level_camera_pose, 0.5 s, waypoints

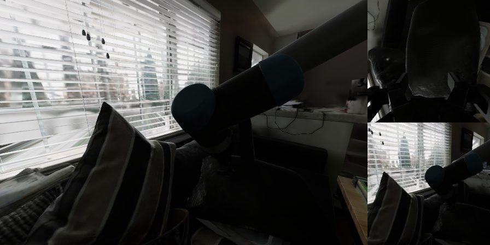R 144 207 385, 46 66 60, -19 73 -66, 64. Camera 826, -1 21 98, 100 3 0
R536552346546566560481573434064

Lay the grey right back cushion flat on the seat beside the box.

R520561394538583541493547412064
